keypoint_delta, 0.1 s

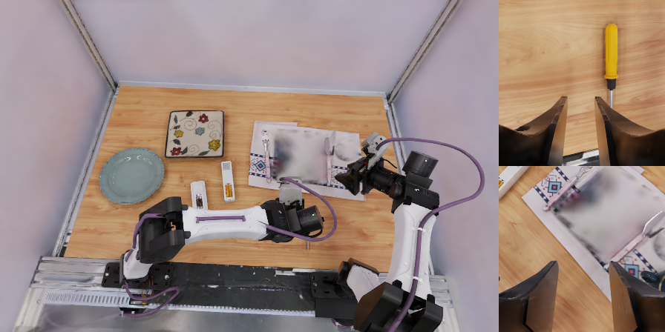R 279 724 370, -61 42 67, 75 3 66, 46. L 141 851 266, 26 79 56, 96 -23 -12, 27. Camera 937, 1 88 47, 100 -1 0

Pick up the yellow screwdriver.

R499493500497494497486492495 L532505494484504504491499501
